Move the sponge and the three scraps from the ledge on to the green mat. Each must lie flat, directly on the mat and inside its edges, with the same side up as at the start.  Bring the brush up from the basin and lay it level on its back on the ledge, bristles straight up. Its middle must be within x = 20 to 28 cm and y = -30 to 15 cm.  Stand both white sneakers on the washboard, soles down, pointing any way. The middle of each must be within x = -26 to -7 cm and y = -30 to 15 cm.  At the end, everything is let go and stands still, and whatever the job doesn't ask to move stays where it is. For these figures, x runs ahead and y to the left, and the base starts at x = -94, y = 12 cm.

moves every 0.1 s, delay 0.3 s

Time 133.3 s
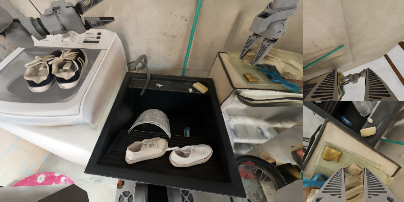C550 R619588382506600503457500590058e612497297 L459537400592488537502406465080e399523296 E500551

R500502500
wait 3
R500506500
R500512500
R501511499
R502509499
R503509500e505509499
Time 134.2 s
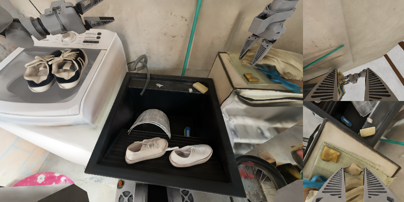C550 R618590382505600503456499590058e612498297 L459537400592488537502406465080e399523296 E500551

R503509499e505510499
R502509498
R502506499
R500503501
R501501501500500499514
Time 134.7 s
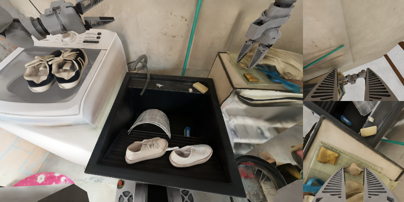C550 R619594382506600503456500590058e613500297 L459537400592488537502406465080e399523296 E500551

R501500501500500499512
R501500501500500500507
hold
hold
hold
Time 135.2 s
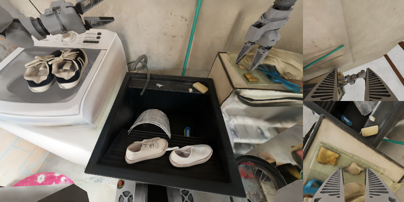C550 R619596382506600503456500590068e613501297 L459537400592488537502406465080e399523296 E500551

R500488500
R500477500
R482471499502500498496
R463469498504500496500
R456467497504501494495
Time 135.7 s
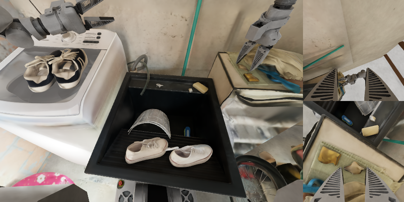C550 R620592381507600502457502590068e612498296 L459537400592488537502406465080e399523296 E500551

R458465497504501494495
R457467496504501494495
R455468496504501495495
R454468497503500495495e476472497
R456469496503501494495
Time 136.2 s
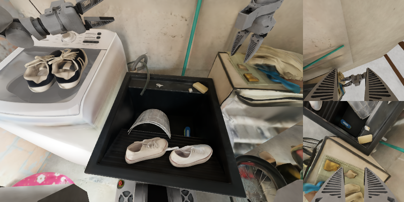C550 R602580378514599506457501590060e608484292 L459537400592488537502406465080e399523296 E500551

R474481497502501496495
R492492498
R499498499
hold
hold
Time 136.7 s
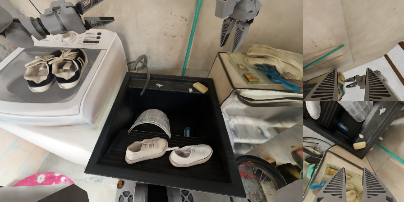C550 R584568377522597510457500591051e599473291 L459537400592488537502406465080e399523296 E500551

hold
R498501503e498501503
R494509511500502500500e490506513
R486521522499503499500e479514527
R474535532498503499500e467524540
R460548537498503500500e457536547
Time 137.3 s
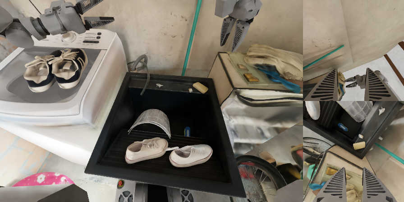C550 R584568377522597510458500591051e597474292 L459537400592488537502406465080e399523296 E500551

R444561538e451548548
R427573532498499502500e446559545
R413581521497497505500e445567538
R405583509497496507500e446571528
R403579496497496508500e450569517
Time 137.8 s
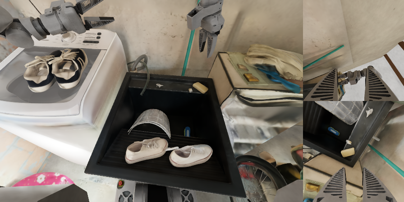C550 R561590395522597508463501593051e577491310 L459537400592488537502406465080e399523296 E500551

R411569487496497508500e456561508
R428553483496498508500e466549502
R453533486498497505500e480530499
R478516491499498502500e493513499
R498506499
